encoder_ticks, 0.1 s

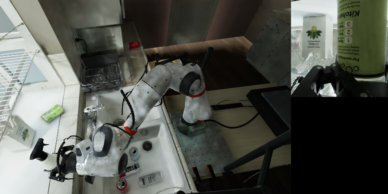R joints -2 23 33 -96 -103 135 109, 772 264 242, 92 -23 -31, 25 97 1, 61. Camera 398 486 900, -9 -61 -78, -99 15 0
2029,2304,2421,952,871,3579,3286,61

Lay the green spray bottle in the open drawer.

1989,2243,2434,946,1032,3582,3180,21
